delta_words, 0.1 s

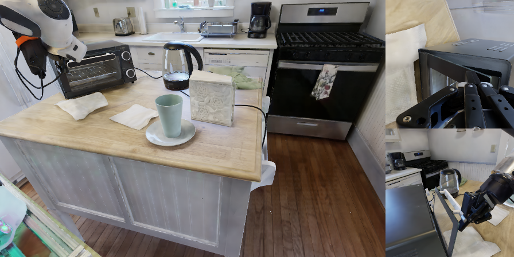R -550 229 830, -52 62 58, -41 -78 47, 1. Camera 408, -2 55 84, 100 3 0

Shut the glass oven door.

R left 21 up 5 away 36 tipnear 1 cw 1 tipright 1 close 1
